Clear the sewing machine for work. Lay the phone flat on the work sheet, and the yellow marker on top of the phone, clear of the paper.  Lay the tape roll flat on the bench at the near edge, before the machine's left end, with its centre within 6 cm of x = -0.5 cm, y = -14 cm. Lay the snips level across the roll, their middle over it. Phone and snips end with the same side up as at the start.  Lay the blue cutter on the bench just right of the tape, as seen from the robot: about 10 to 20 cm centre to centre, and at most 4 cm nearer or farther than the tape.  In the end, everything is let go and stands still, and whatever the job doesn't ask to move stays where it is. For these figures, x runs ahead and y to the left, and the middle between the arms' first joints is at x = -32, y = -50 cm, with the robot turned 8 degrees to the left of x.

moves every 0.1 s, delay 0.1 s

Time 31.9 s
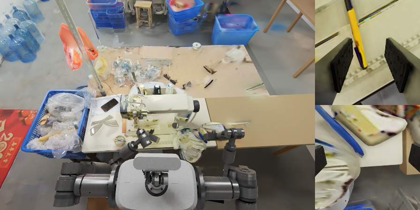C557 R612813369498597525600502501094e627797304 L496821377517593531592495462035e434793315

L499498523509487502500e500496508
L499498514505493501500e500498505
L500499505e500499502
hold
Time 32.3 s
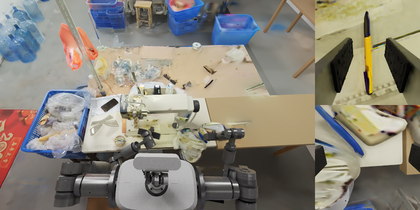C557 R612813369498597525600502501094e627797304 L496820384512591540596500473035e433792318

hold
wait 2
L499504500500499500500
L499509500500497500500
L499510499500497500500
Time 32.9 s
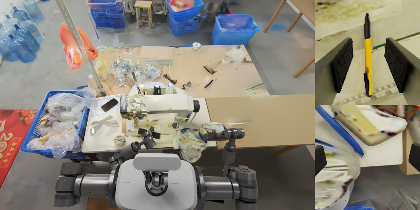C557 R612813369498597525600502501094e627797304 L496821384511590541597500475035e433792318

L499510499500497500500
L499510499
L500510499
L499511499
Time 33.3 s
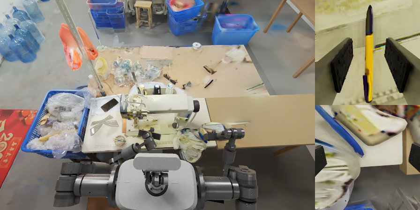C557 R612813369498597525600502501094e627797304 L496825384510590542598500478035e433794315

L499511499
L499506499500500500465
L500501499500500500465
L500500500500500500484
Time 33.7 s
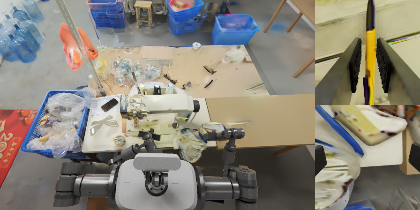C557 R612813369498597525600502501094e627797304 L496828383510590542598500478012e431795314

L500500500500500500493
L500500500500500500493
L500500500500500500493
L500493500
L500487500
